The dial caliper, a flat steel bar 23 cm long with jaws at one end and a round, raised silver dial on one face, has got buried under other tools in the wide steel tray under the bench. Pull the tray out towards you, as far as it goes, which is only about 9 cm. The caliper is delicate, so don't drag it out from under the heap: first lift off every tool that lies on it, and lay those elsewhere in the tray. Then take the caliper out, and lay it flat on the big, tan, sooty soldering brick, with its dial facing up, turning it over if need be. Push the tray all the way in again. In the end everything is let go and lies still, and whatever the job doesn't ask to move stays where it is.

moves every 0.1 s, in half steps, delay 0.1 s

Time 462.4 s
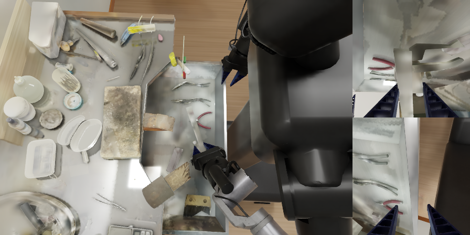C571 R553736369468585459594532493042e624638387 L524733306475570567407501464034e573656208

R478450433452496493500 L513460518541512509490
R482474461472498498500 L507480501523508505490
R486474459472496498500 L509484503519510504490
R489478468477498498500 L509482503519508504490
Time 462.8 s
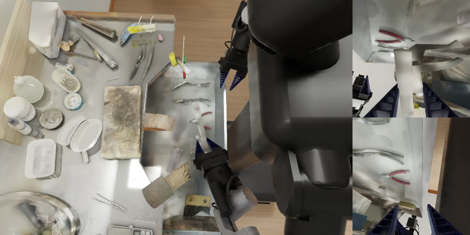C571 R550728358472572436596526486042e620641393 L526725309477551583405506470034e552648201

R482472461470496497500 L507472498527512506490
R478454438454496493500 L511456502538514506490
R472448430450494495500 L513450504543518507490
R474448432447494495500 L514448502544518506490
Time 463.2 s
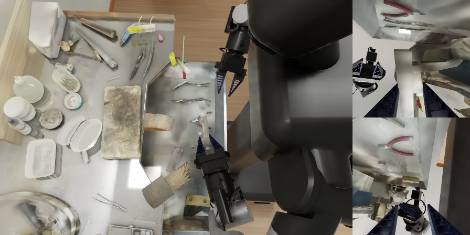C571 R545719347476551418597518483042e613648396 L528716310484526595402509481034e537647204

R472446433447496495500 L511448500543518507490
R472446436447496495500 L508448500543520507490
R472444436447494495500 L510446498543520507490e500538535
R472444436447494495500 L506460497531514505490e512532525
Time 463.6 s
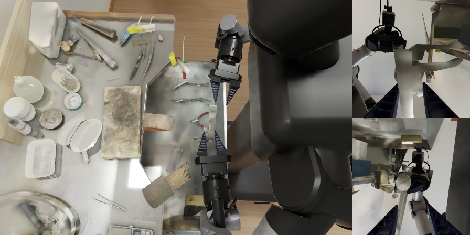C571 R540707333480516403598507481042e602659394 L531703311498492600400508499034e532653211

R474442437447494495500 L498476496523508502490
R474440440447494495500 L499488499511504502490
R473440441447494492500
R479456453459494494500
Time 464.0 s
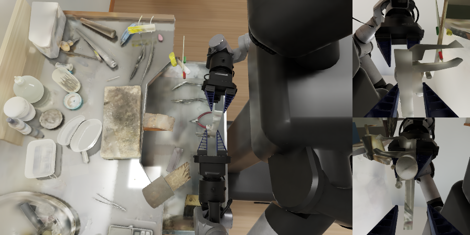C571 R534693321484478404599496485042e592668387 L531700311502483598400507503034e533657214

R485470467473496497500e462516494 Le514502494
R492484485487498499500e481504512 Le514502494
R504498493 L497500497
hold
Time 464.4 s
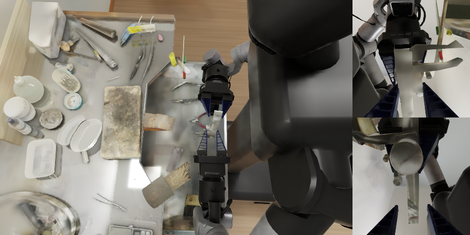C571 R532689316486467407599493487042e586671385 L531700310502483598400507503034e534657214

hold
hold
hold
hold
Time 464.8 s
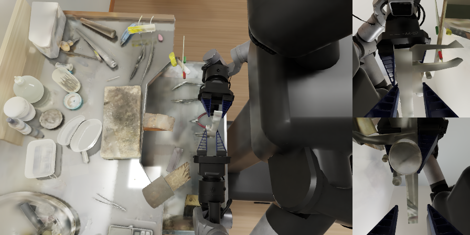C571 R532689316486467407599493487042e586671385 L531700310502483598400507503034e534657214

hold
hold
R497494483
R495488465
R496482455499500499495
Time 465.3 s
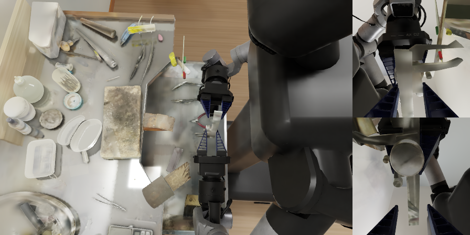C571 R531688313486467407599494487042e586671384 L531700310502483598400507503034e535657214

R494482456499500499495e506498500
R496488475500500500461e500498508
R503496491500498500463
R501500499500500500478
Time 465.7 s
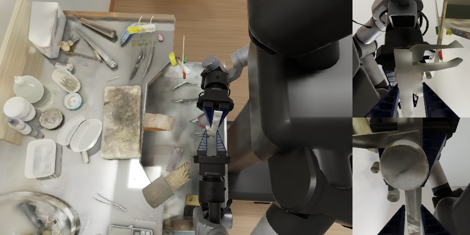C571 R531686307486467407599493487021e587671384 L531700310502483598400507503034e535657214

R500500500500500500481
R500500500500500500481
R500500500500500500481
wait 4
L500500500500500500522
L500500500500500500522
L500500500500500500519
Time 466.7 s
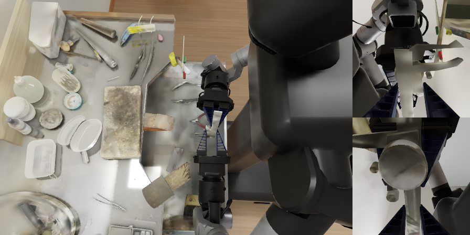C571 R531686307486467407599493487021e587671384 L531700310502483598400507503051e535657214

hold
hold
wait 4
L499504480
L499508460
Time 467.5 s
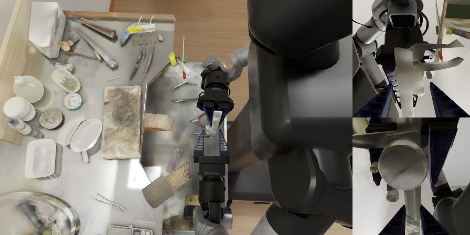C571 R531686307486467407599493487021e588670384 L531699309502482598400507503054e535656213

R500480497510502504490 L505522439492498500500
R500460497522502509490 L512528429486496503500
R498434493533500514490e546456562 L529538434471492508487
R493420488542498517490e535448577 L542544446458488513487
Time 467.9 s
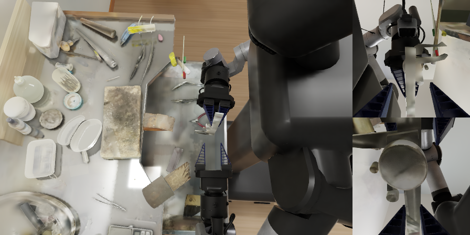C571 R529680307486482403599499486021e591667391 L533706296499495600400502499050e538650206

R479416470543494521490 L549540453455490510483
R459424456543492521490 L547538456456490509489
R435440450539486520490 L545538455455490510484e551438454
R422456449536482517490 L545540455454490509489e552440461
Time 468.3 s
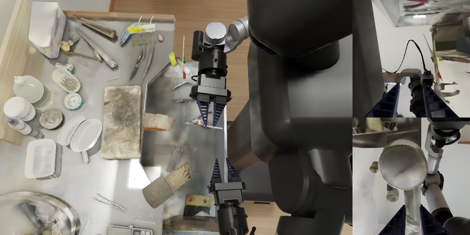C571 R521667299492513401599513494021e580661404 L543716285490529595401492492029e546637195

R405476464539484514490 L544542453455492507484
R399486477541486511490 L542546452455494507489
R391498494544492506490 L539550449453496506488
R391500505547496503490 L538550451453496503493
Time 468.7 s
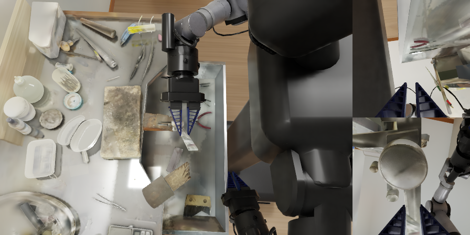C571 R500665294500542409598517508021e543657407 L552726274484559579402482493010e558628190

R396508515550500500490 L532552448453498503500
R402512520548504498490 L529552445452500502500
R409522527548508496490 L515552446456500500500
R447514516527506498490 L504530463473496499500
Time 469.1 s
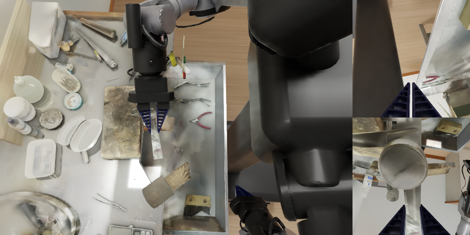C571 R480669299500571430599510511021e519644401 L558738263483582554402479502005e575624191

R451516517525506496490 L498536452469496501500
R440534529539514490490 L497540453469500501500
R428536534545518493490 L490532458475496501500
R436542536545518493490 L489516479487498502500
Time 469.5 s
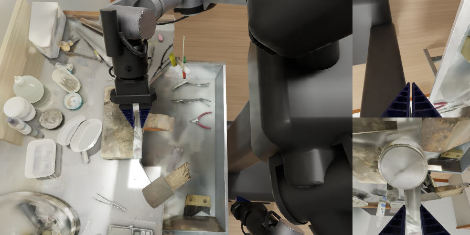C571 R469675304499587450600503504021e508634394 L557746254483591536402479505005e593626198

R441544540545520493490 L496504496
R456536533532518495490
R468524522523512496490
R483512512513506498490
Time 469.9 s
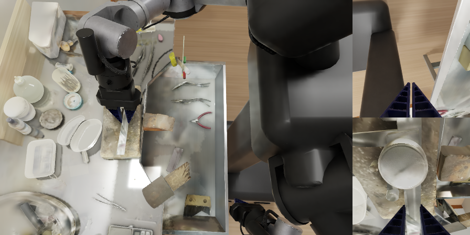C571 R460682311499596473600499492021e502627385 L557746254482592535402479505005e596627200

R493502502
hold
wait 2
R500508500
R500514500
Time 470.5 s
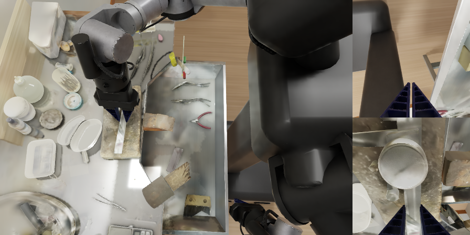C571 R459683311498597475600500491021e501627383 L557746254482592535402479504005e596628200

R501522499
R501524499
R501520501
R501516501
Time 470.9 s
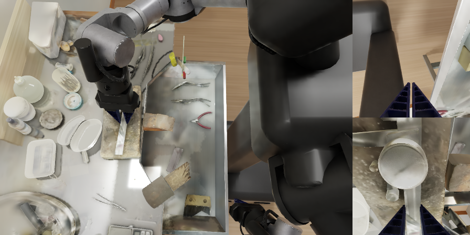C571 R459687311498597475600499491021e502628383 L557746254482592535402479504005e596628200

R500512500
R501512501
R500508500500500500517
R501504501500500500517
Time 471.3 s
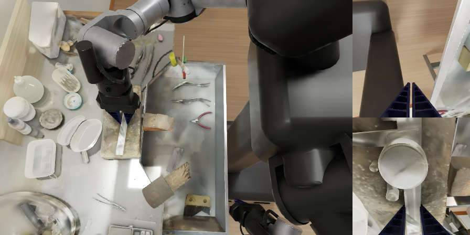C571 R459688311498597475600499491023e502629383 L557746254482592535402479504005e596628200

R500502500500500500513
hold
hold
hold
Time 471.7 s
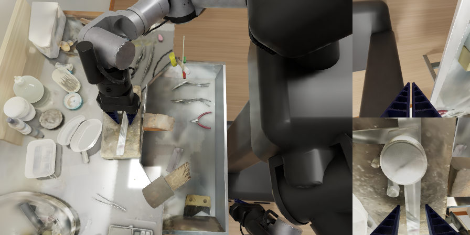C571 R459689311498597475600500491036e502629383 L557746254482592535402479504005e595628200

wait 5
R501490501 L490500502
R502480504 L480500501
R500456511 L468498503
R499440516 L465498503
R496428516 L458498504
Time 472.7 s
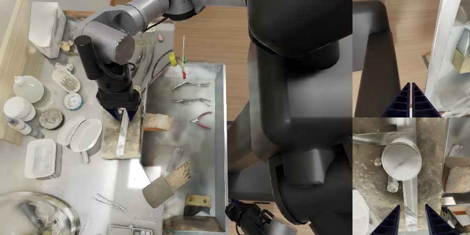C571 R460683313499597475600499491036e502627384 L553746254482592535402480504005e594629199

R499426516 L449498505
R499440513 L428496504
R497456509 L417494504500502506500
R499478504e498472511 L417494504e473530499
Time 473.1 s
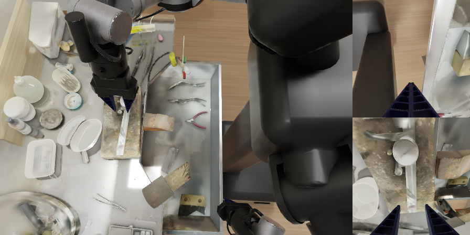C571 R460671316499597475600499492036e501621386 L544747254485593535402482504002e588634198

R499490501e499474513 L419494504500500506500e477530504
R499498504 L425494504502498507500
L429494502502500507500
L441494502
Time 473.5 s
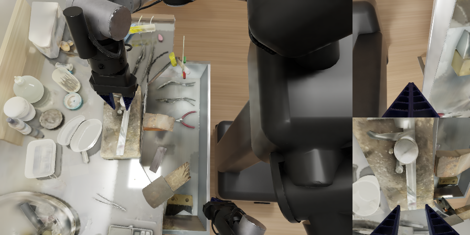C571 R460670316499597475600499491036e501618388 L533747255485592535402482504002e583638198

L449494502
L459496503
Re499484507 L463496501
Re500484508 L465494500
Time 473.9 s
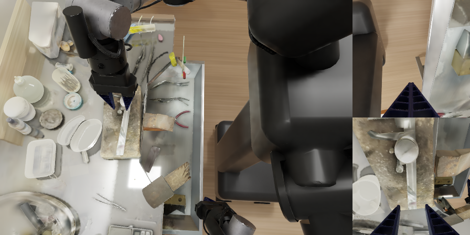C571 R460669316499597474600499491036e501617388 L529747255486593535402483505001e579640198

L460492501500500508505
L462490500500500508505
L465490500500498508505
L466488498502498510506
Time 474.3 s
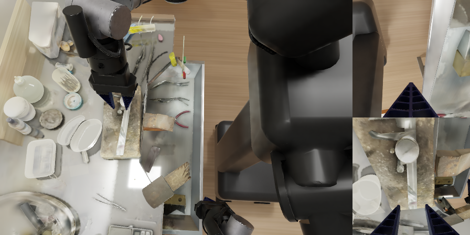C571 R459669317498597475600500491036e501616388 L529747255487593535401484505000e579641198

L467488500500500508506
L467488500500500508506
L469488498500500508506
L467490500500500508506
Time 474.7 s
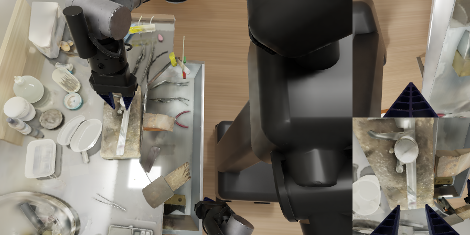C571 R459669317498597475600499491036e501616388 L529747255486593535401484505000e579640198

L467490500500500508506
L469490498500500508506
L469490498500500508506
L479490499500500508506
L492492500500500508506
L511490500500500508509
L531488499502500504509
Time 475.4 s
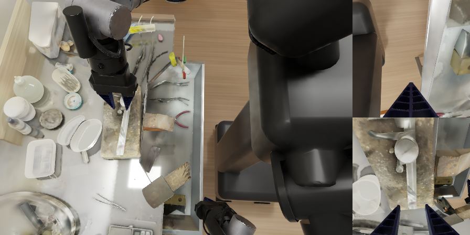C571 R459669317498597475600499491036e501615388 L528746255482592535402479505004e581638197

L544476500500500500526
L541464497500500500522
L531466502501500499522
L523476499500502500512
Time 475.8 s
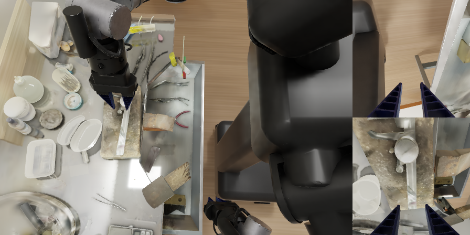C571 R459669317498597475600499491036e501615388 L536740255482592535402479504033e586633197

L510488501500502500506
L504496501
hold
hold
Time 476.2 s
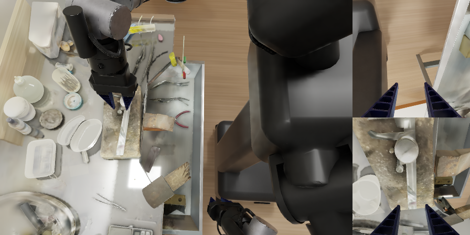C571 R459669317498597475600499491036e501615388 L538739255482592535402479504039e587631196

hold
hold
hold
hold
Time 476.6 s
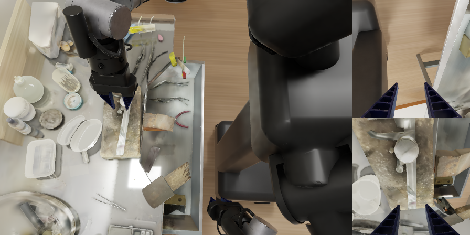C571 R459669317498597475600499491036e501615388 L538739255482592535402479505039e587630196

hold
hold
hold
hold
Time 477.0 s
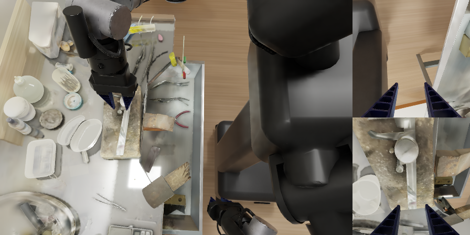C571 R459669317498597475600499491036e501615388 L538739255482592535402479505039e587630196

hold
hold
hold
hold
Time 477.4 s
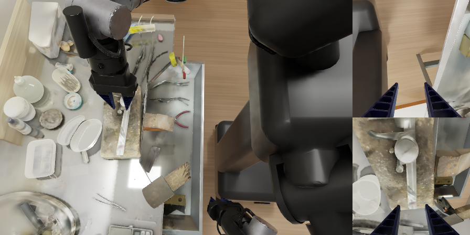C571 R459669317498597475600499491036e501615388 L538739255482592535402479505039e587630196

done
